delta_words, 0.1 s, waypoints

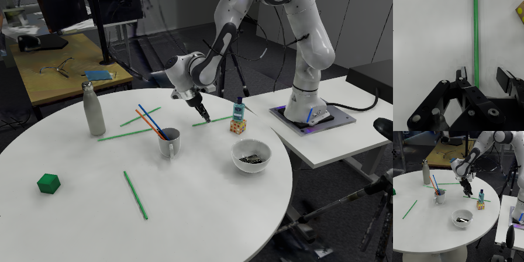R 46 742 1165, 43 89 17, 39 -1 -92, 51. Camera 772, 0 57 82, 100 0 0

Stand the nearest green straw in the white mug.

R left 8 down 14 ccw 1 tipleft 1 open 1
